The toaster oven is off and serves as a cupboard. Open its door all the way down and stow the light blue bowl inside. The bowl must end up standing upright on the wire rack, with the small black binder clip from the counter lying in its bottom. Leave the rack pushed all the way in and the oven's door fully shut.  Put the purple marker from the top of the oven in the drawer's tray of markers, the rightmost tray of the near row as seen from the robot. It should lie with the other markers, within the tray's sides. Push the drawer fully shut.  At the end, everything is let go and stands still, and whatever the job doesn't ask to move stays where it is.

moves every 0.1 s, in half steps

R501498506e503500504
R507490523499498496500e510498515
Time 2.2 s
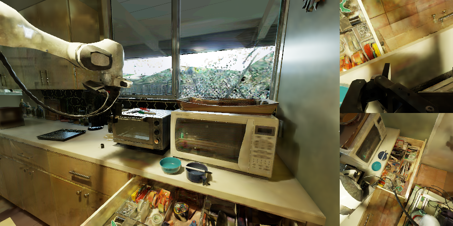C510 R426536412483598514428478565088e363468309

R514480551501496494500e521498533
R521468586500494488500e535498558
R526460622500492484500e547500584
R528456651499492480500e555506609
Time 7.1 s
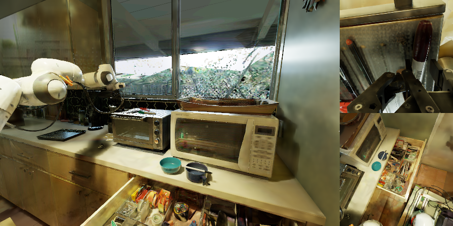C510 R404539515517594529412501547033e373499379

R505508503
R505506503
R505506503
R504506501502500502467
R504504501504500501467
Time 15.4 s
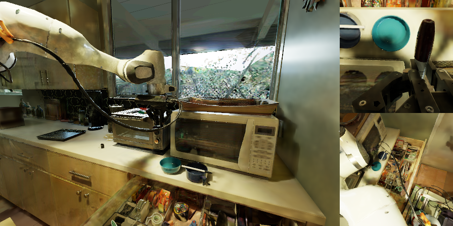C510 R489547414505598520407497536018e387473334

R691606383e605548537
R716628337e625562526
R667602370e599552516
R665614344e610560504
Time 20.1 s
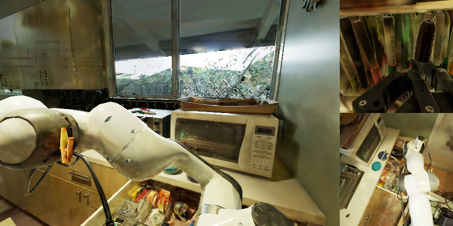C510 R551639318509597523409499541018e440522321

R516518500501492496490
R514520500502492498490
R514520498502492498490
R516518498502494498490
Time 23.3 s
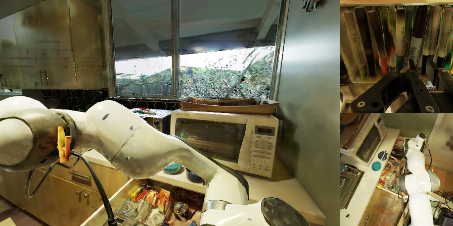C510 R554632317510596525407500538018e440520320

R391406447510502499477
R374398444514500496486
R365394445515500494500
R363394447515500494500
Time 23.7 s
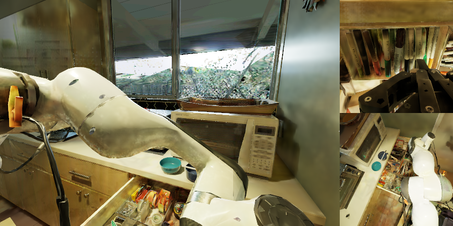C510 R541619306511595529407499538000e431503316

R368414457515500492500
R377434463515500492500
R386452468515500492500
R416470482511500494500
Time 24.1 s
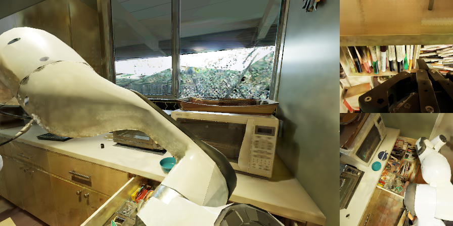C510 R526609298513593535408499538000e420490312

R420482479513500492500
R422488475513500492500
R414492464515500492500
R431490470513500492500
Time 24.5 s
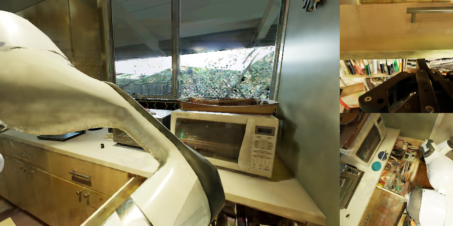C510 R515609293515591540408498538000e414485309

R431498472515500490500
R429508474517500489500
R421520471517500489500
R432542478517500489500
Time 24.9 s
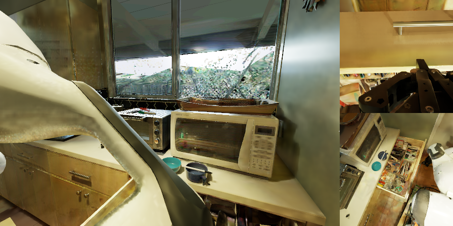C510 R505612288517587547407498538000e412484306

R446560490515500490500
R462576500513500490500
R481562505509500493500
R497566523507500495500
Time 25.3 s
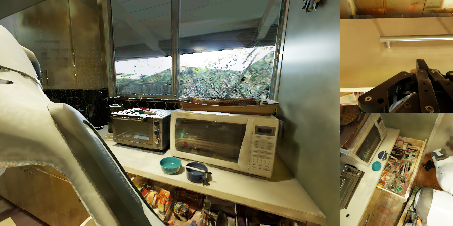C510 R498621287520583553407498538000e413485303

R510564537507500493500
R519550550505500493500
R526536551
R534522556
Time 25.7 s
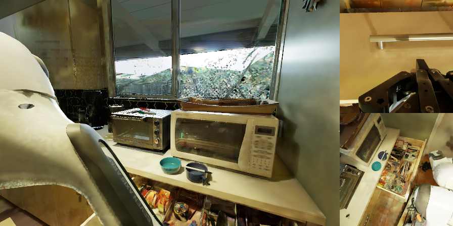C510 R499627295520580557407497536000e417488304

R542512565495504495500
R547508574495504497500
R550506590
R552504608
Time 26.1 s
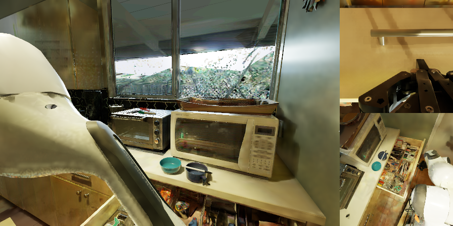C510 R503628303521581555407499536000e418489306

R546504594
R549504596
R549504596
R550506596
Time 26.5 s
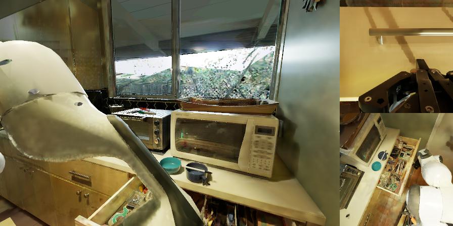C510 R508627316520581556407499536000e419489311

R543508572498506500500
R543508574
R546508580498506500500
R551508585498506498500
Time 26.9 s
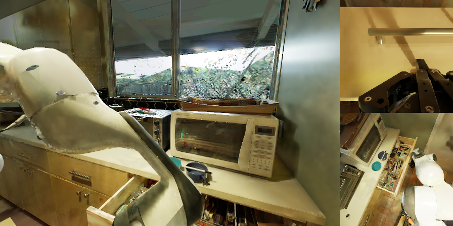C510 R512627327520581555406499535000e420490315

R545508570500506498500
R548508580500506500500
R549508586500506500500
R554508593500508500500
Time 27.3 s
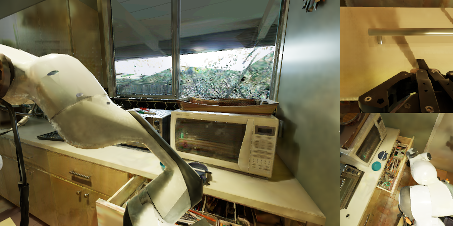C510 R516627337520581555406499535000e421491318

R546510576500508498500
R549510584500506498500
R551510587500506500500
R554510593500506500500
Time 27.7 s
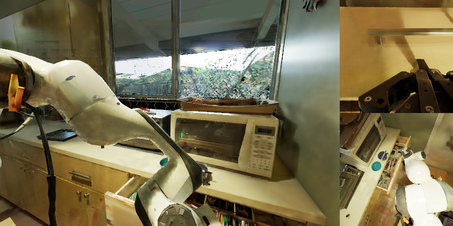C510 R521627348520581555406499535000e423493322

R546510576500506500500
R548510582500506498500
R551510585500506500500
R554510593498506500500
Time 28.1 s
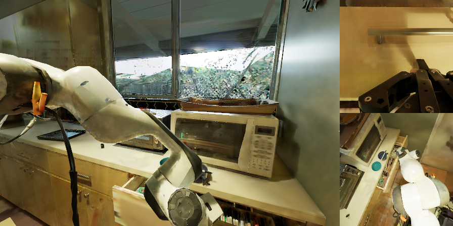C510 R525627359520581556407499536000e425496326

R546510576498506500500
R548510582
R548510580
R546510576
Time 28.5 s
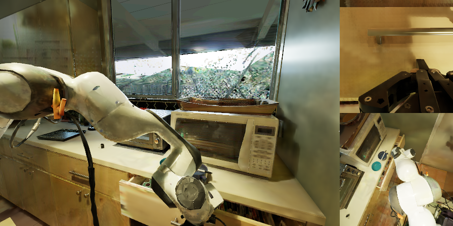C510 R529627369520581556407499536000e427499330

R543510571
R536510551
R533512544
R530512536
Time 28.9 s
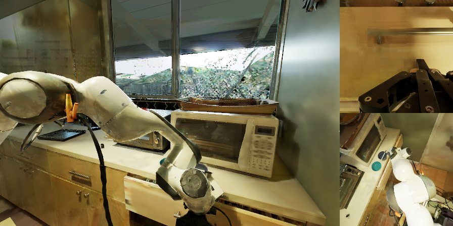C510 R532627377520580556407499536000e428502333

R529512530498506498500
R526512523498506498500
R524512523498506498500
R524510523496504499500
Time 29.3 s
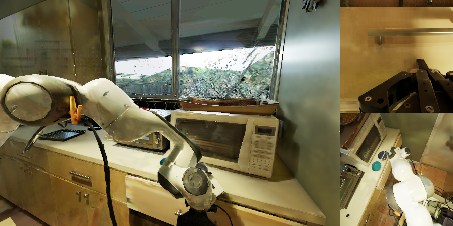C510 R534627380520580556407499536000e429504334

R524510525496504499500
R524510529496504499500
R525510531498506498500
R522510525498506498500
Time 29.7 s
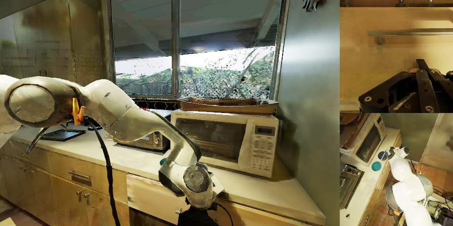C510 R535627382520580556407499536000e429504335

R521510521498506498500
R518510515498506498500
R518510512498506498500
R516510510498506498500
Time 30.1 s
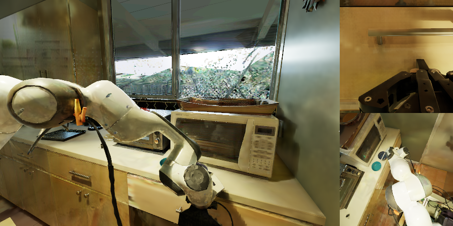C510 R535627383521580556407499536000e429505335

R515510508498506498500
R514508510
R509504509
R507502509
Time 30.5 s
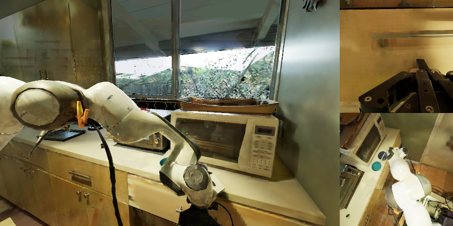C510 R536628383522581555407499538000e430506336

R505500507
R505500507
R503498508
R503498508
R503498510
R503498508
R503498508
R503498510
R503498508
R503498508
R490486485
R478474461
R467464440
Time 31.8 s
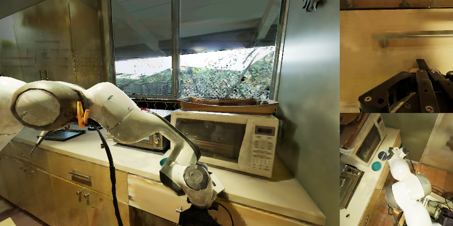C510 R537628382523581554408500539000e429505335

R444434423496498503540
R418412411491498505540
R398386422485496508540
R402408442487498510540
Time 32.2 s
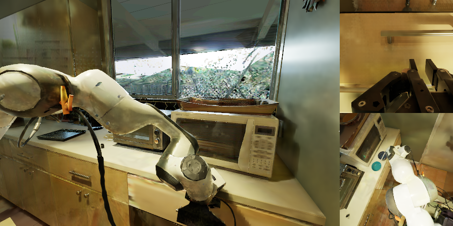C510 R534617375523583551408502539024e424497333

R392402455486498512536
R385402458482498515527
R378392455478500517518
R374380454476500518510
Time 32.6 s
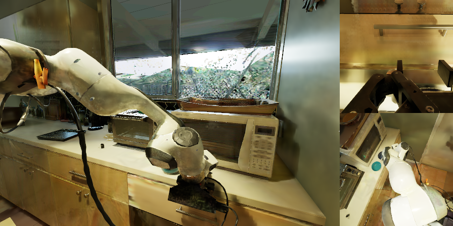C510 R526603374520589542407503537055e413487333

R393410457484502514500
R390412456484502514500
R387412450482502517500
R383402448480502517500
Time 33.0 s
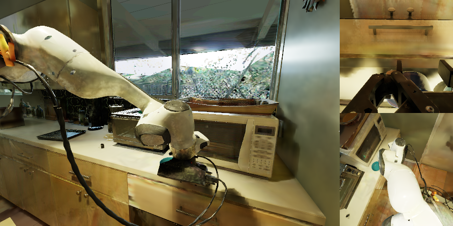C510 R517588372516593533407503537056e401478330

R403424456486502514500
R419456459494502511500
R436490461498502510500
R447512459498502510500
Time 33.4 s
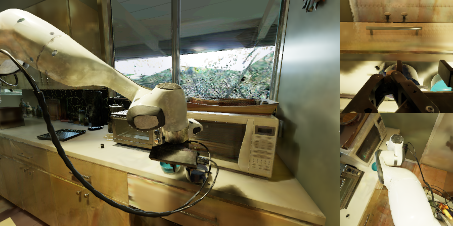C510 R511578371515594529407503537056e393474327

R454516462497502508500
R459512466499500508500
R464506473499500506500
R471498482
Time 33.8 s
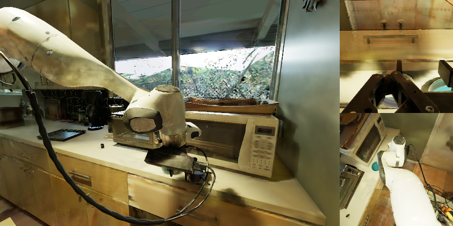C510 R508580367512595528408500538056e392473326

R481496493
R490496499
hold
R504502501
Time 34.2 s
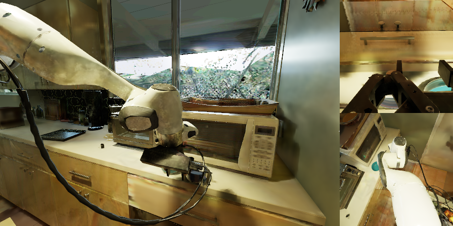C510 R505580367511595528407500538056e390472325

R506504501
R508504501
R508504499
R508504499
R508504501
R508504501
R508504501
R508502501
R508500501
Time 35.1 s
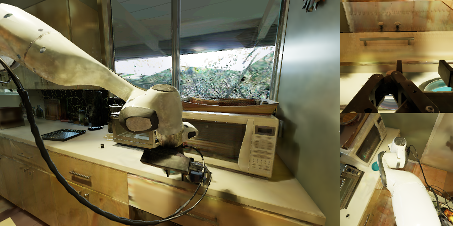C510 R505580367511595528407500538056e390473325

R508498501
R506498501
R504500499
R502500502e500500500
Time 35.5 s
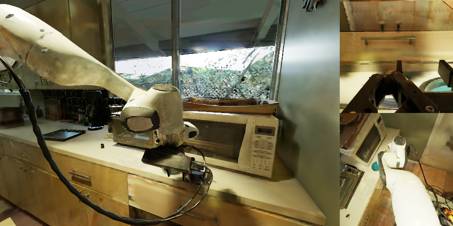C510 R506580367511595528407500538056e390473325

R499502508e500500502
R494504517496502501500e499500504
R491506532494504499500e499500508
R487510548490506498500e498500512
R483512565489508496500e496500515
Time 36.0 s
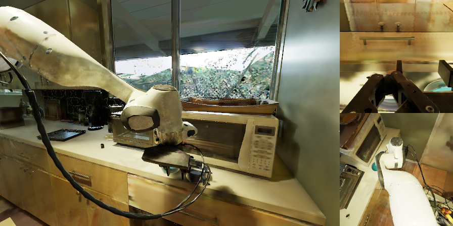C510 R505581371512596525407502537056e391473326

R477512578487508494500e494502517
R473514589487510492500e495502519
R466514598488510490500e491500520
R459512607490510487500e489500522
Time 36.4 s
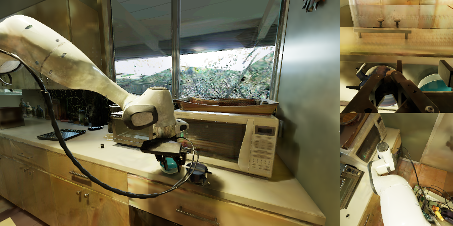C510 R502582384516597517408509538056e390474330

R450512616494510485500e487500522
R440510628495508482500e485500522
R429510638499506480500e483500523
R417508648503506479500e481500521
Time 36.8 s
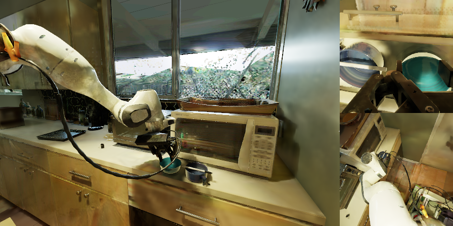C510 R494583404525596513409519538056e389474334

R401506654509504480500e481500521
R386504658513502482500e479500521
R372504660518498483500e477498522
R356502659522496485500e475498520
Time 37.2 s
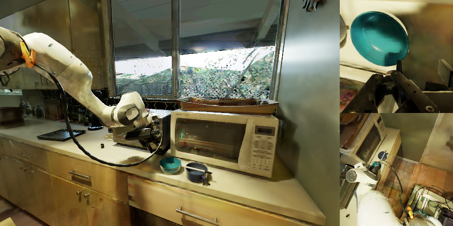C510 R479583430535592518411527536056e387475339

R337504655525494488500e475498520
R322504650527492494500e474498518
R306504640530490498500e474498516
R296504627531488504500e474498514
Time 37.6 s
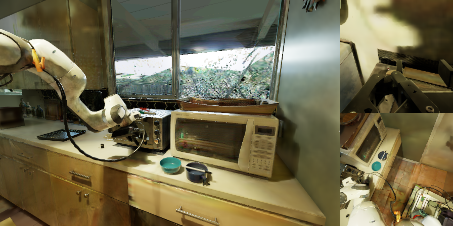C510 R452583455538587532410527533056e383475343

R288504610529486508500e473498512
R283506593528486512500e473498512
R283506576526486514500e473498510
R286508558525484517500e475498508
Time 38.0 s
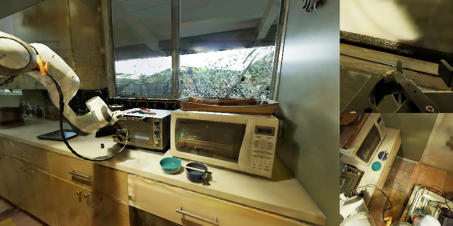C510 R420584472531582547406520527056e380475346

R292508543521484519500e477498505
R304510527517486522500e479498505
R318508513515488522500e478498503
R337508502511488521500e480496501
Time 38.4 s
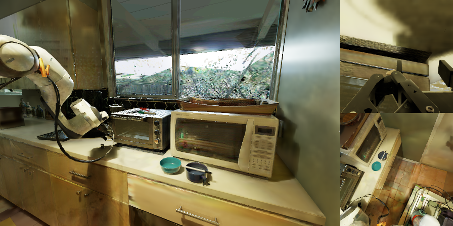C510 R391585479519580557402510518056e377476348

R358508495509490521500e482496499
R381506489507492517500e486496498
R407506485504494516500e487496496
R435504483504498512500e491496495
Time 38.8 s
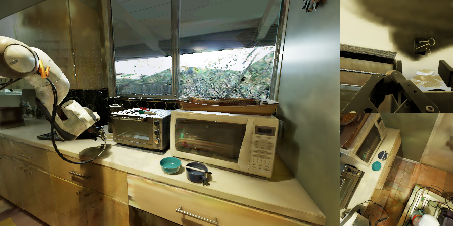C510 R375586479511579560401504513056e375476349

R459502484501500510500e493496493
R474502486501502508500
R482500487501502506500
R482502487501502506500
R482502487501502506500
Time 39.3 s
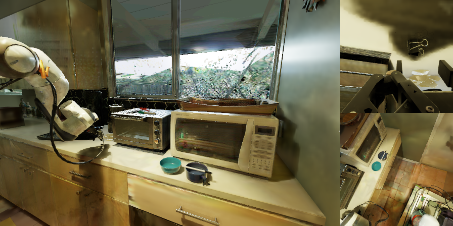C510 R373586479509579561401503512056e375476349

R482502487501502506500
R486500486
R490498489
R495496493
